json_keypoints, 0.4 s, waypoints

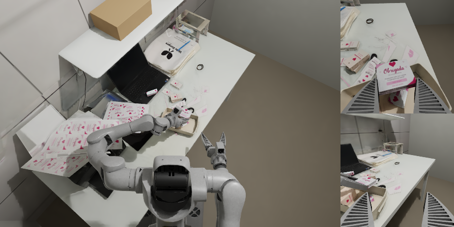R 335 -250 204, 92 2 -38, 2 -100 -1, 119. L 499 -76 119, 55 -44 -71, -62 -78 0, 81. Camera -138 2 1374, 46 1 -89, 2 -100 0
{"right": {"points": [224.6, -252.8, 250.3, 334.1, -180.8, 204.8, 336.9, -319.7, 203.8]}, "left": {"points": [432.9, -23.3, 204.5, 467.3, -115.3, 119.0, 530.4, -36.2, 119.2]}}

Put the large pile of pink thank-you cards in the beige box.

{"left": {"points": [412.7, -23.2, 203.6, 450.8, -107.2, 117.5, 501.6, -48.0, 117.6]}}
